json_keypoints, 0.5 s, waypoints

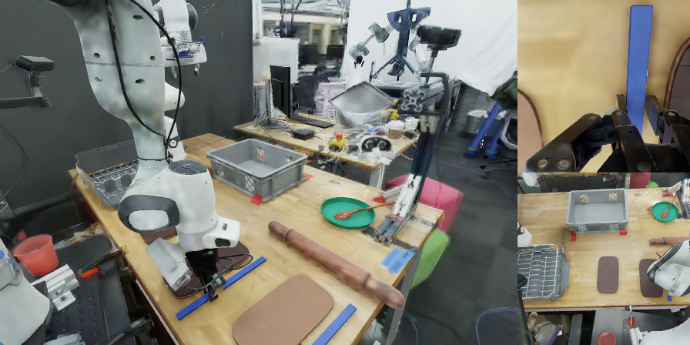R 356 -83 15, 0 0 -100, -9 100 0, 27. Camera 219 -526 546, 51 75 -43, 81 -58 -5
{"arm": {"points": [356.5, -82.8, 134.7, 358.5, -105.8, 14.7, 354.2, -59.4, 14.8]}}

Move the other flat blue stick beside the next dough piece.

{"arm": {"points": [364.0, -110.6, 191.7, 365.8, -134.3, 71.8, 361.4, -87.2, 71.7]}}
